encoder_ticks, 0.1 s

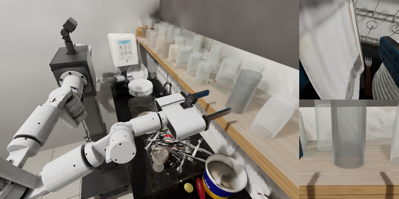R joints 10 -14 9 -108 72 13 21, 498 -659 806, 99 0 11, 0 -100 0, 93. L joints 102 84 -93 -86 -37 -14 20, 433 586 304, 98 18 -5, 19 -97 17, 55. Camera 180 -932 1083, 25 76 -60, 95 -31 0
2157,1892,2148,816,2865,2192,2283,93,3209,3003,994,1066,1624,1884,2272,55

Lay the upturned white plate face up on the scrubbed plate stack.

2157,1892,2148,816,2865,2192,2283,94,3226,2914,1068,1083,1600,1840,2177,36
